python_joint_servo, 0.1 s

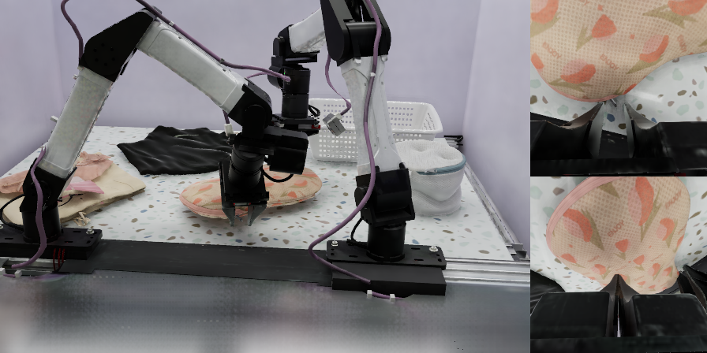R joints 27 116 92 -71 -5 98, 301 -92 83, -13 4 -99, -94 -33 11, 0. L joints -85 119 83 -62 -36 -102, 104 -40 34, 56 18 -81, 26 -96 -4, 28. Camera -948 -181 547, 92 8 -37, 9 -100 1
right.servo_j([0.473, 2.021, 1.599, -1.247, -0.086, 1.702])
right.gripper.move(0.000)
left.servo_j([-1.481, 2.080, 1.443, -1.084, -0.622, -1.774])
left.gripper.move(0.028)

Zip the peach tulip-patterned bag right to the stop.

right.servo_j([0.473, 2.028, 1.542, -1.197, -0.079, 1.711])
left.servo_j([-1.460, 2.030, 1.394, -1.035, -0.625, -1.728])
